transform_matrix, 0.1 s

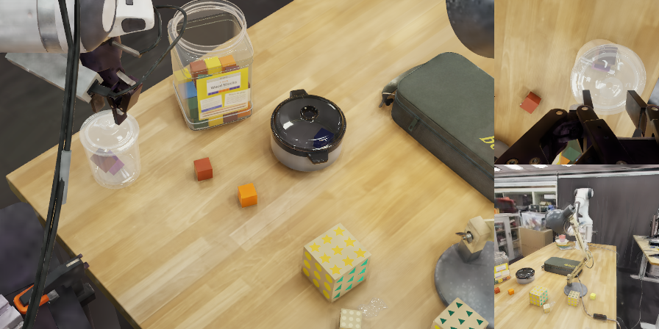R 343 316 152, 1 0 -100, -43 90 -1, 39. Camera 127 -459 1000, 32 53 -78, 86 -51 0
matrix: -0.903 -0.430 0.009 0.343 -0.430 0.903 -0.002 0.316 -0.007 -0.006 -1.000 0.152; gripper: 0.039

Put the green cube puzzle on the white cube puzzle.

matrix: -0.906 -0.422 0.031 0.361 -0.422 0.907 0.011 0.270 -0.033 -0.004 -0.999 0.168; gripper: 0.072
